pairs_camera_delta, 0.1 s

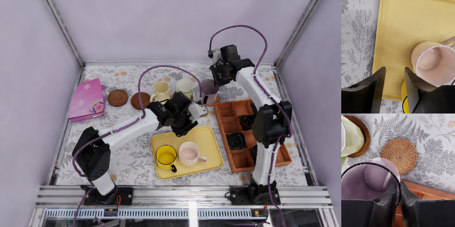R 217 -143 1042, -22 -3 97, 91 -38 20, 6. L 58 68 934, 53 24 81, 38 79 -48, 31. Camera 976, -1 -52 -86

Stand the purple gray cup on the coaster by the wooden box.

R: position x=+12 y=-18 z=+30 rotation rx=-1.8 ry=+1.3 rz=+0.5 grip=-6 | L: position x=+16 y=+25 z=-13 rotation rx=-0.4 ry=+1.3 rz=+2.1 grip=+1
